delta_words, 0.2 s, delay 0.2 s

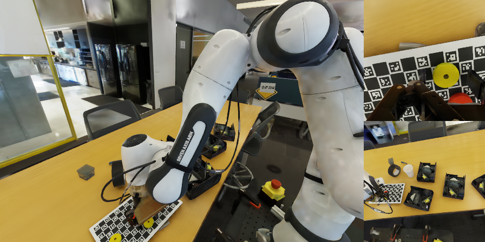R -103 569 337, 6 100 -4, -77 2 -63, 57. Camera 603, 2 42 91, 100 -4 0

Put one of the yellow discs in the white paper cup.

R down 1 tipaway 0 close 40
